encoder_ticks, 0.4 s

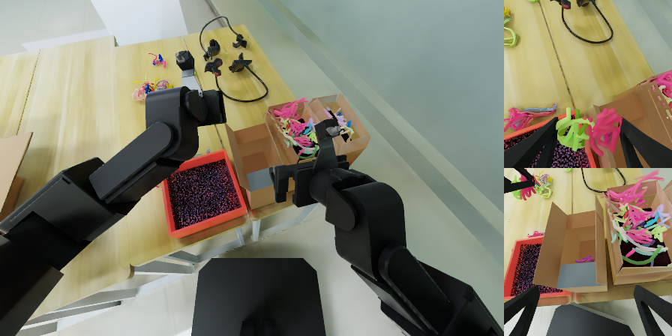R joints -2 16 44 -136 -2 -37 75, 415 -62 274, 70 34 -63, 29 -94 -18, 100. L joints 33 -26 -49 115 29 59 -71, 576 131 277, 69 -14 -71, -1 -98 19, 61. Torso joints 25. Base. Camera 219 26 623, 49 0 -87, 0 -100 0
2025,2234,2553,506,2020,1632,2902,100,2418,1750,1487,3352,2372,2714,1235,61,25,0,0,2048

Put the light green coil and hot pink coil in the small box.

2025,2234,2553,506,2020,1632,2902,100,2432,1863,1340,3358,2284,2825,1203,56,25,0,0,2048
